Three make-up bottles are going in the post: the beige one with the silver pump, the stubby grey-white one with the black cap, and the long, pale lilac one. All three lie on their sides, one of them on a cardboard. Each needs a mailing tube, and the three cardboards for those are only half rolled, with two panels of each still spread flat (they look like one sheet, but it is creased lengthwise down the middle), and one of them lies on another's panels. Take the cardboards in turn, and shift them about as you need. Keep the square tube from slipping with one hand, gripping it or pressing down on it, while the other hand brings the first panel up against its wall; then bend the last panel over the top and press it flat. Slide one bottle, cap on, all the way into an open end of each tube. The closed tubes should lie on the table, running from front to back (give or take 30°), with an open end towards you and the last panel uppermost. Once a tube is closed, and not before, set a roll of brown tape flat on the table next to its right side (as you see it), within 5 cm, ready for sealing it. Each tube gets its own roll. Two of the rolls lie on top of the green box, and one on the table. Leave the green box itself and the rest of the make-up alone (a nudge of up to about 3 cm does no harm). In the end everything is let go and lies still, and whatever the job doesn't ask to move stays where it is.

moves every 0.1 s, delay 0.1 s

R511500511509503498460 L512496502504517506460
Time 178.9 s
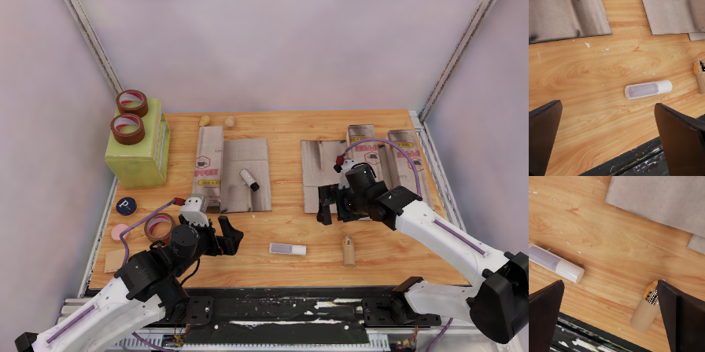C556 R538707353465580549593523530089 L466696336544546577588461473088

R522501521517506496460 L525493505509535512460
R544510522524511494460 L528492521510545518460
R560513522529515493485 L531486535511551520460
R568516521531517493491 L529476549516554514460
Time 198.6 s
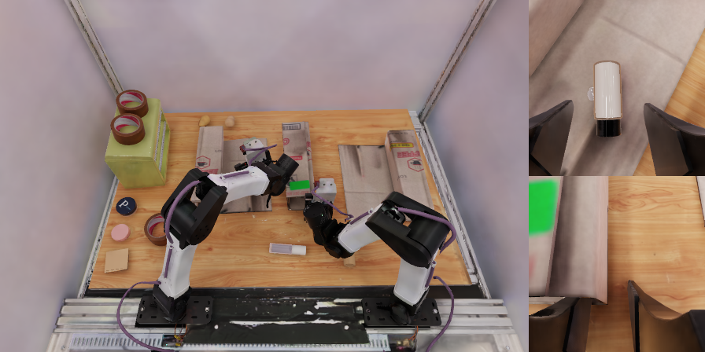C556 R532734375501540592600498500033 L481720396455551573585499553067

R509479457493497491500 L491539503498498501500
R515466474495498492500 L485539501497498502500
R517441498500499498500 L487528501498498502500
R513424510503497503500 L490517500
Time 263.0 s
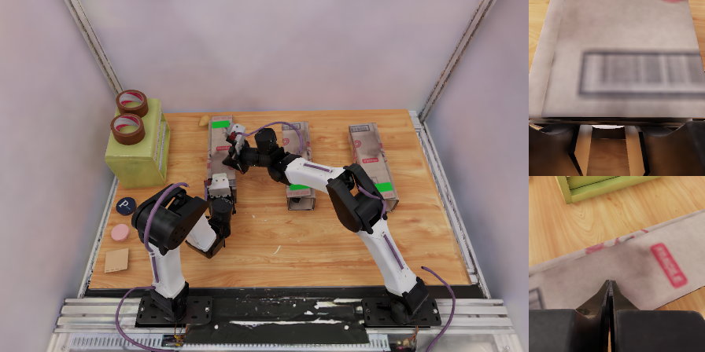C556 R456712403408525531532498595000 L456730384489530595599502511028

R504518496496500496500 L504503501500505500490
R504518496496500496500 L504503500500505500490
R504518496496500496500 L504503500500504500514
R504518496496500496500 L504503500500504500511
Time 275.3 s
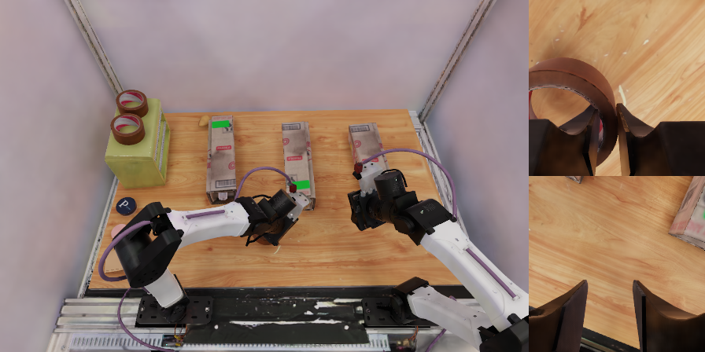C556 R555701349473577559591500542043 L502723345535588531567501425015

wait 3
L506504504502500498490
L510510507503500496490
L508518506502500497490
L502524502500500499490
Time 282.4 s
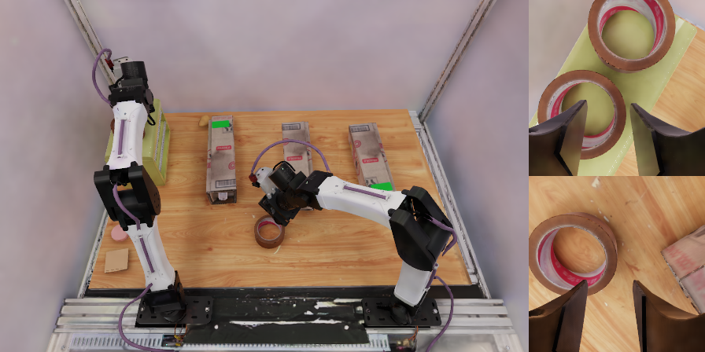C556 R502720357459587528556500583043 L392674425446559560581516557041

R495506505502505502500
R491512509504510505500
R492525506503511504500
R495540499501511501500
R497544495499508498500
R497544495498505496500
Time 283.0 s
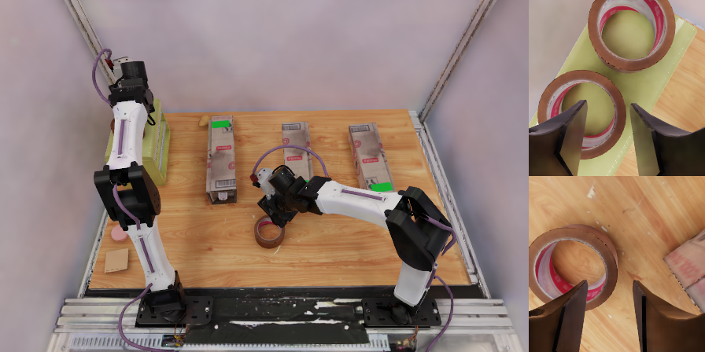C556 R500725358458585533562500578043 L392674425446559560581516557041

R496535500498504497500
R495526505499503498500
R497518505500502498500
R497513504
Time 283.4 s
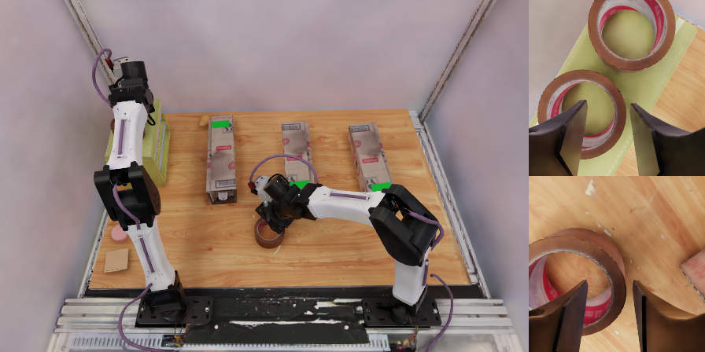C556 R499733357461587531564501577043 L392674425446559560581516557041

R498508504501502499460
R497506504501502500460
R497506504501502500471
R497507502500501500486
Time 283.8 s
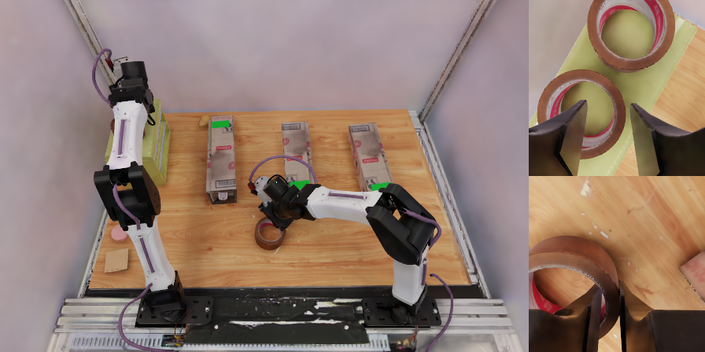C556 R499734358462587532564500576015 L392674425446559560581516557041

R497507502500501500486
R497506502500501500486
R507497494498502497490
R518487486496502494490
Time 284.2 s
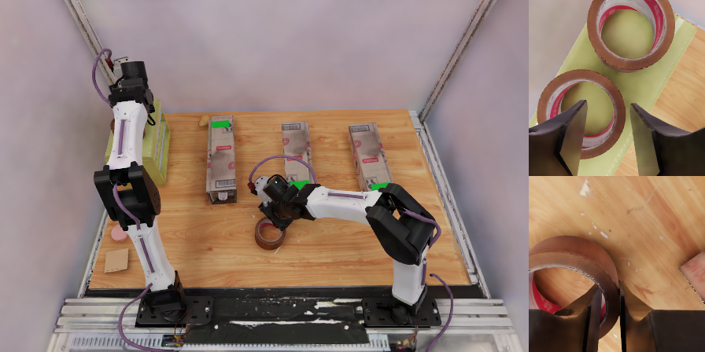C556 R499734358463587532565500576015 L392674425446560560581516557041

R535468486496505494490
R552450485496508495490
R567435490497512497490
R577432494499515498490
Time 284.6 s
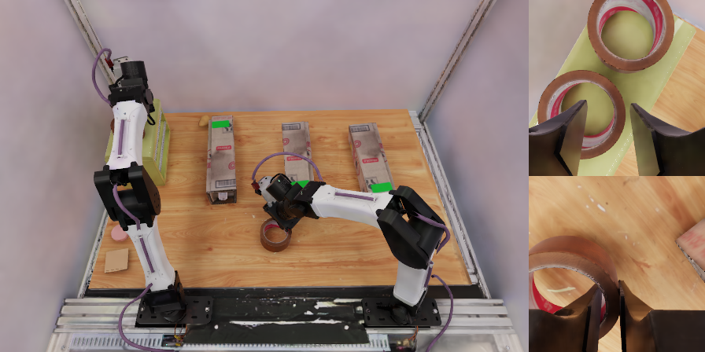C556 R503730355467590530566499575015 L392673425446559560581516557041

R583440497498516497490
R583451494496515496490
R581460496496514496490
R578462502497514498490
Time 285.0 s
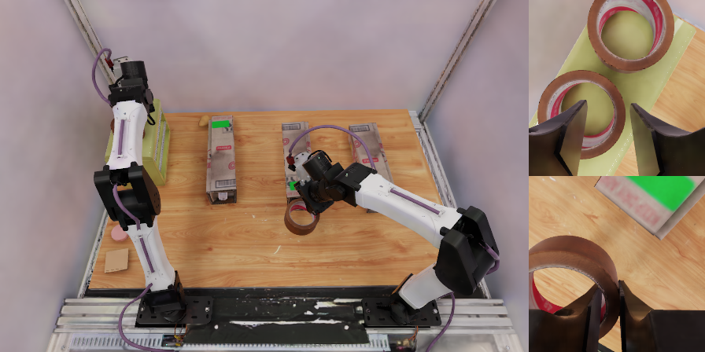C556 R526706358471587539579500561015 L392673425446559560581516557041

R577465512500515500490
R575468520503515502490
R578479523502516502490
R580487524501517501490
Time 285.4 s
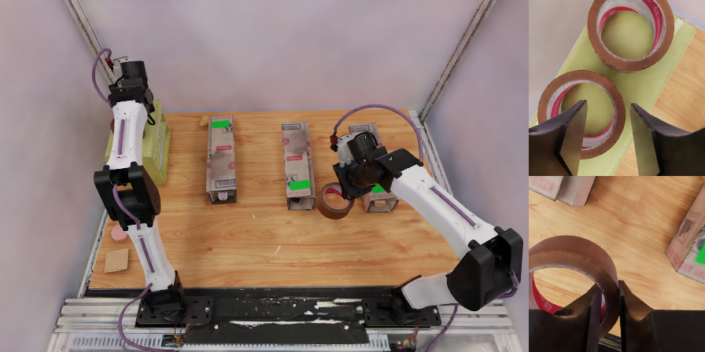C556 R547697364479587544589499545015 L392673425446559560581516557041

R581492525501518501490
R580494526500518501490
R578497526499518501490
R578498526499519501490
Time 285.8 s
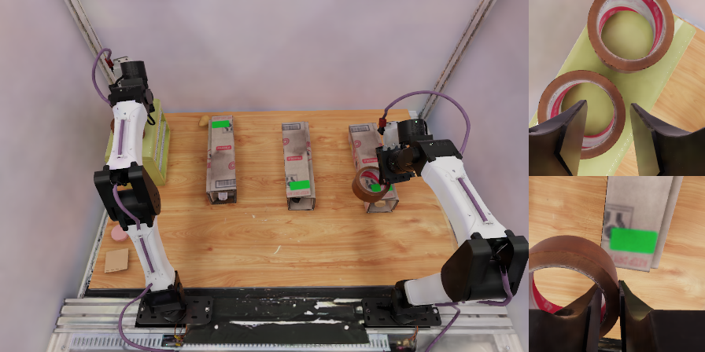C556 R578694375493587550599498517015 L392673425446559560581516557041

R578497527500519501490
R579495529501520501490
R578495536505520500490
R576496540507519499490
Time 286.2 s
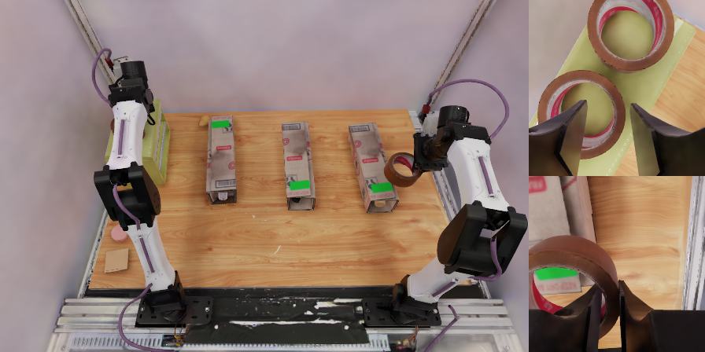C556 R604695385506587549600498491015 L392673425446559560581516557041

R558511542508515499490
R544522545508512499490
R518544540505506499490
R500557537503502500490
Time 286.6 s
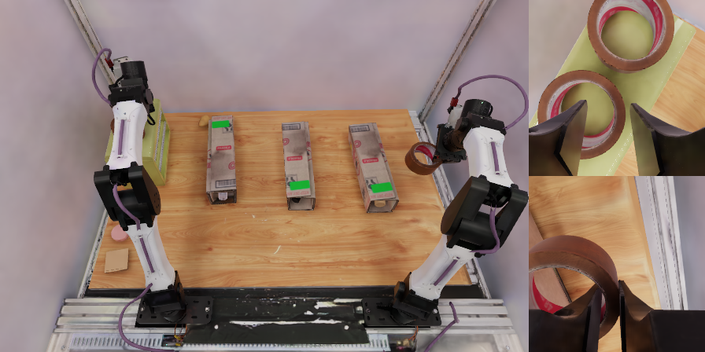C556 R622702397514586550597498475015 L392673425446559560581516557041

R493554527503499500490
R489550518501498501490
R493539507500499501490
R497529500500500501490
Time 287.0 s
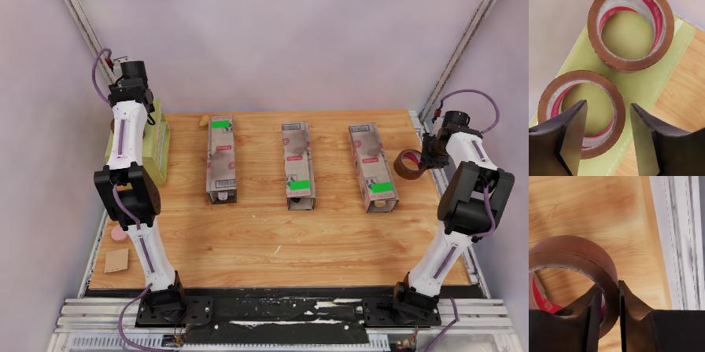C556 R620720404513587548597499476015 L392673425446559560581516557041

R498517497
R498509497
R499503499
R499502499
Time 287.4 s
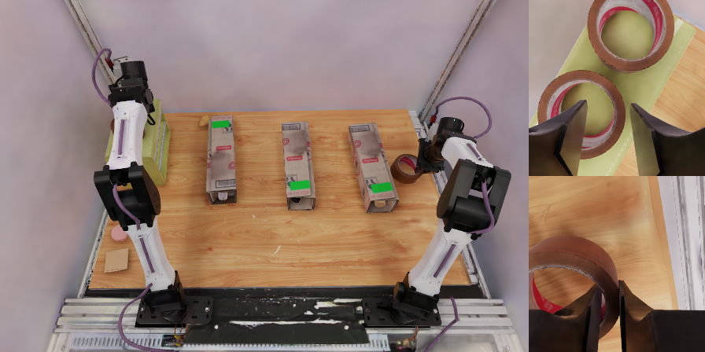C556 R620726404512587548597499476015 L392673425446559560581516557041

R499503497
R498503496
R498503496
R499500498
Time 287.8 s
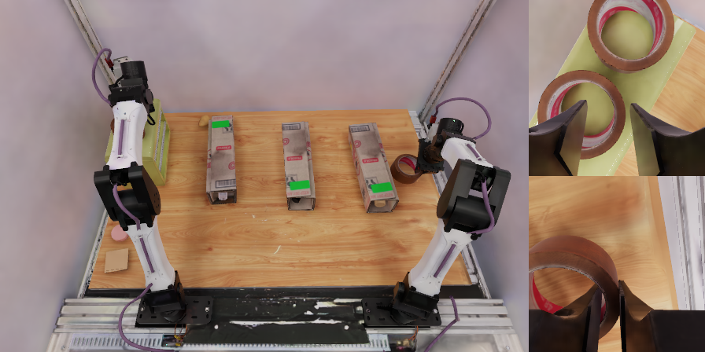C556 R620726403512587548597499476015 L392673425446559560581516557041

R500498500
R501496501
R501497501
R501497500
R500497500
R500497500
R500497500
R500497500
R500497500
R500497500
R500497500
R500497500
R500497500
R500498500
R500498500
hold
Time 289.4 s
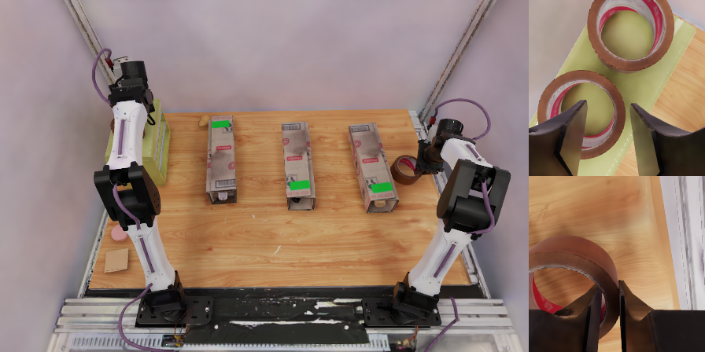C556 R620727403512587548597500476015 L392674425446559560581516557041

hold
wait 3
R501507505501500499490 L499503504503500501500
R501513510503500499490 L499505509507499501500
R500520508 L501520505505500501500
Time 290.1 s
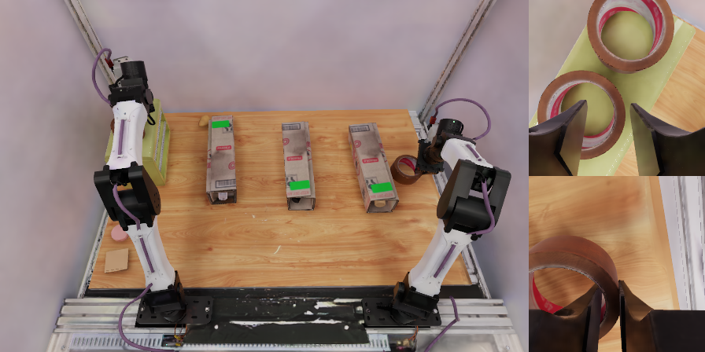C556 R620726403513587548597499476015 L392674426446559560581516557041

R499527505500500500490 L502530499502500500500
R497528501 L500526496501500500500
R497527500496500501490 L498512497503500501500
R497524499496500501490 L496501500504500501500
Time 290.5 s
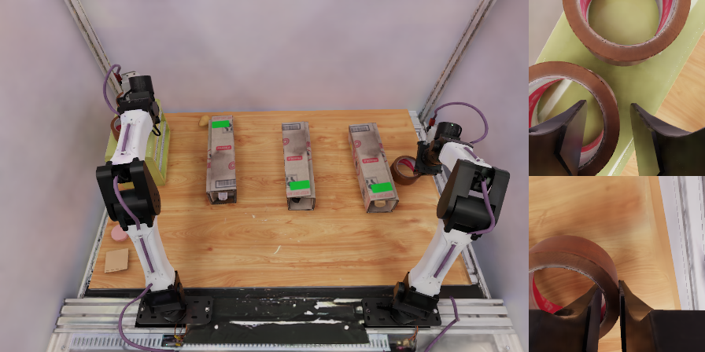C556 R620729404514585551597499475015 L392687426446561558581518556041

R497522499496500501490 L495502501
R497519499496499501528 L496502499
R497518500496499500528 L497502499
R497518500496499500525 L496502498
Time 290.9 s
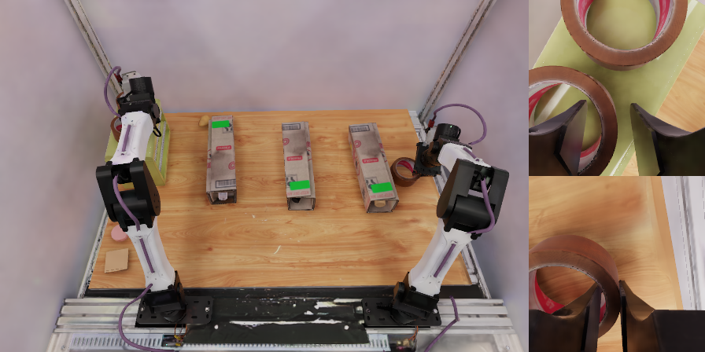C556 R620730404513585550597500475028 L392687427446559560581517556041

R497518499496499501500 L496502498
R497517499496499501500 L496502498
R498512499 L496502498
R499504500 L497502498
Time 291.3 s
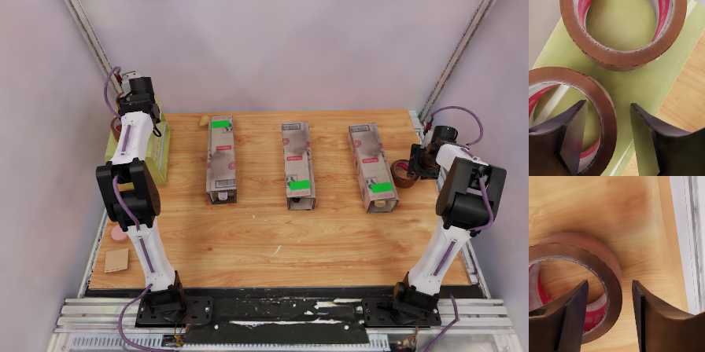C556 R619735404512587548597500475042 L391687427446559560581516556041

L498501497500499499460
R501497501 L500500497499500499460
R501497501 L502500497499500499471
R501497501 L503501497499500499479
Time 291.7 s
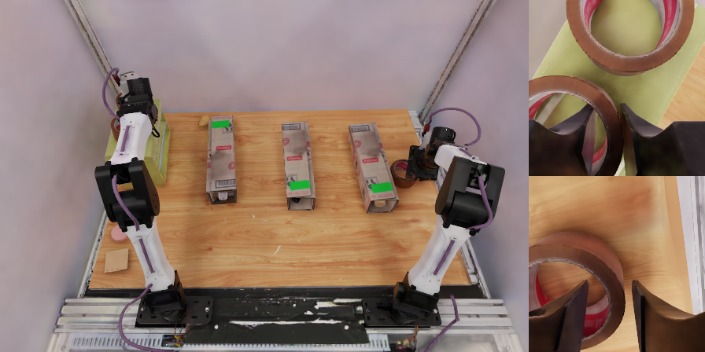C556 R619736403512587547597500475042 L390687427446558560581516557021

R501497501 L502501497499500499479
R501497501 L502501497499500499479
R498490495497500501500 L502501497
R496483489493500502500 L502501497
R496466488493500502500 L505493489496499499490
R496453487494500502500 L508486481493499498490
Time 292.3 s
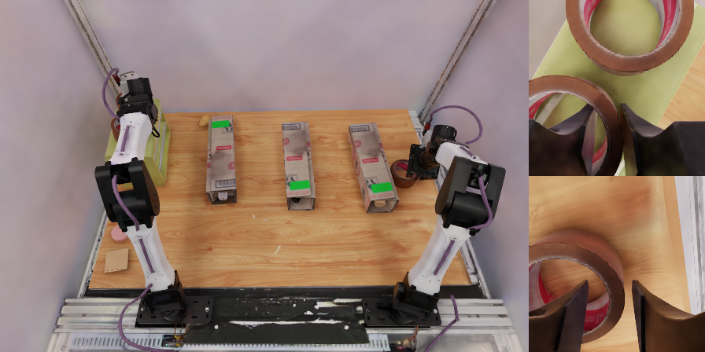C556 R619734403512588546597500476042 L390687427446558561581516557021

R496440489498500501540 L509468487497499499490
R497429491502500499540 L509449498504500500490
R493433479503500499534 L524451503509504500490
R488443465502500499508 L539463503510507500490
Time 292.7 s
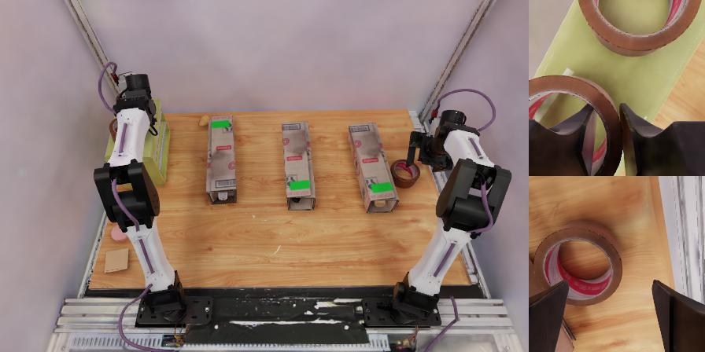C556 R619718404511588546597500476081 L392683423447564556581518556021

R487462460500500500505 L562482494506512499490
R488478463499500500500 L576489489504515498490
R492494474497500501500 L583489488505516498490
R495504482496500501500 L583486489507516498490
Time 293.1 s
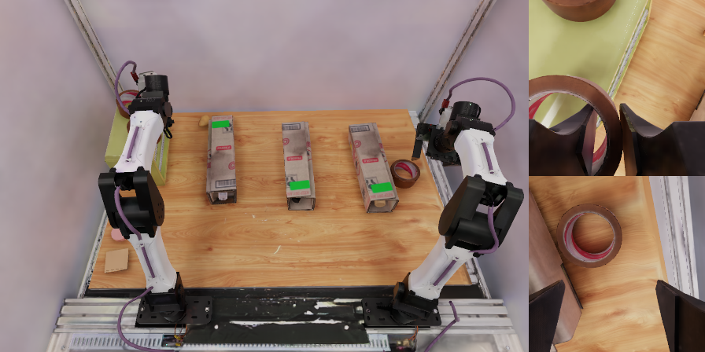C556 R617703397513585551597500476087 L407683420454566560587517547021

R496507487496500501500 L581487490507516497490
R497507489496500501500 L579487491508516497490
R497506489497500501500 L579488493508516496490
R497505490497500501500 L581489493507516496490
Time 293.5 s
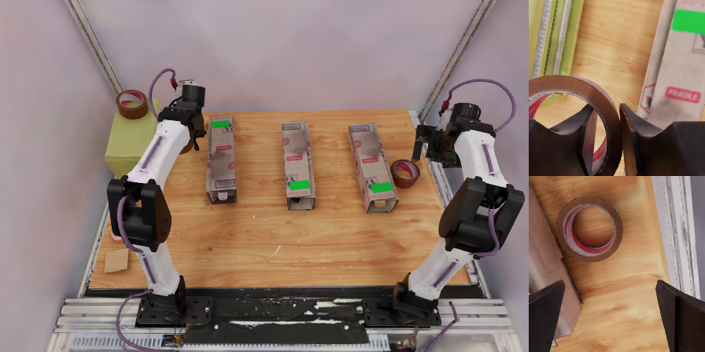C556 R616703395513586550597500476087 L437685412471569567595515526021

R497504491 L583488494507516495490
R499499495 L584489493507516495490
R500497498 L584491492506516495490
R500497499 L584494492505516495490
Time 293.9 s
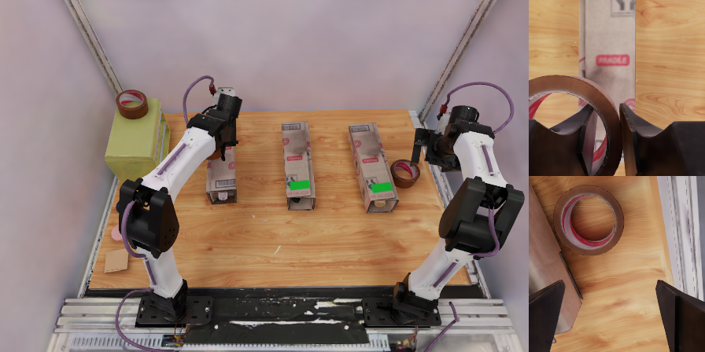C556 R615705393512587547597500476087 L463686406487569571599512506021

R500498500 L585496493504517495490
L587499495504517495490
L588500494503518495490
L589500493502518495490
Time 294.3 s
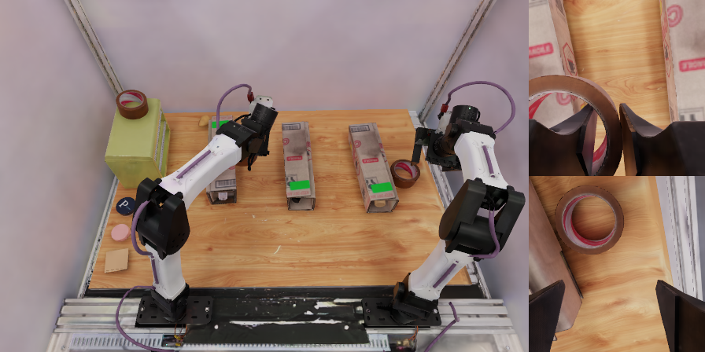C556 R615704393512587548597500476087 L485687400501570571599510489021

L589499492502518495490
L589499491502518496490
L587502488501518497490
L586504486500518498490
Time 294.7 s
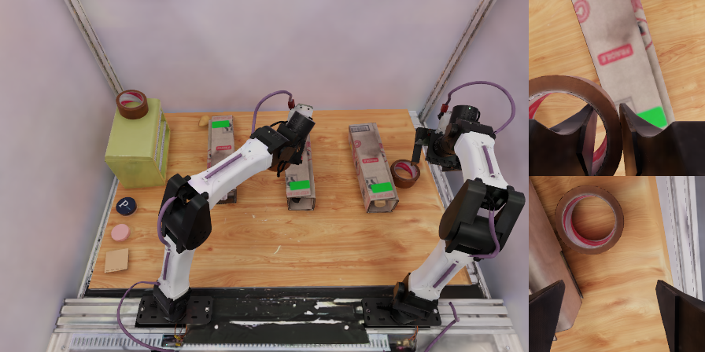C556 R615704393512587548597500476087 L512690395517571568595507469021

L589500490502518495490
L593495494504518492490
L589495501509516488490
L584497506512513486490
